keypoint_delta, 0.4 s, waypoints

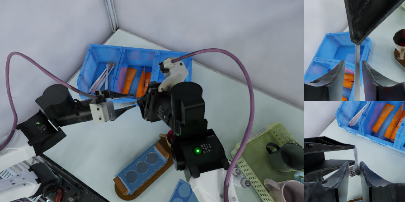R -31 480 247, -53 38 76, 83 43 37, 16. L -71 513 259, 96 11 27, 20 46 -87, 26. Camera 770, -1 89 45, 100 2 0

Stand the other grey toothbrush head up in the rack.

R520465457517543487491522478 L431494519483530547456551556
